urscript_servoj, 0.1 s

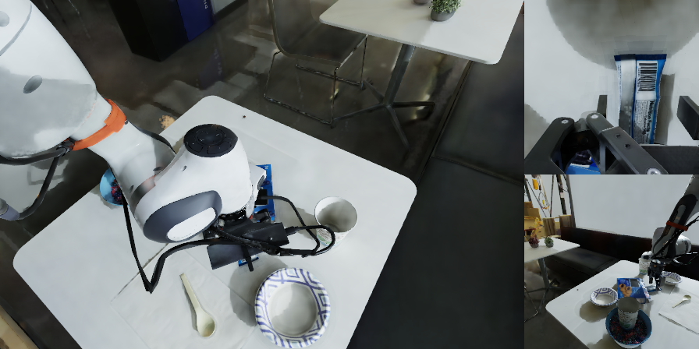R joints -13 35 -2 -132 6 167 -72, 484 -145 33, 0 0 -100, -77 64 0, 68. Camera 314 -356 638, 47 37 -80, 54 -84 -6
servoj([-0.2314, 0.6100, -0.0431, -2.2954, 0.1069, 2.9208, -1.2625])
rq_move(58)

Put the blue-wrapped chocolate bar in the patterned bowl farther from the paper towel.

servoj([-0.2369, 0.6411, -0.0375, -2.2786, 0.1077, 2.9361, -1.2650])
rq_move(59)
